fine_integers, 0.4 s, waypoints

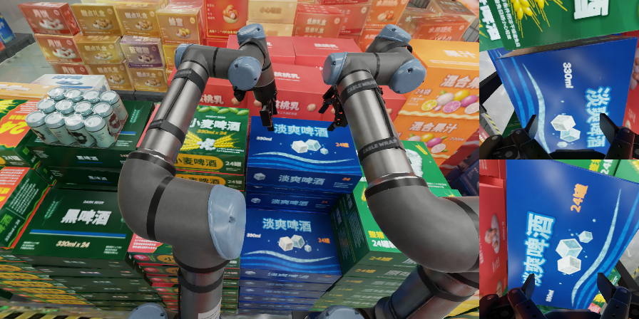R 582 -278 1329, 3 32 -95, -99 -13 -7, 88. L 587 -98 1315, -2 -32 -95, 98 -21 5, 87. Camera -88 29 1857, 67 -1 -74, 1 -100 2
58156,-27773,132894,-21668,18773,2751,8760,58749,-9783,131512,22573,17991,-3161,8733

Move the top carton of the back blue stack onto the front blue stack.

64807,-27474,131690,-16054,22370,5950,8760,65619,-15548,130992,17300,21728,-6323,8734
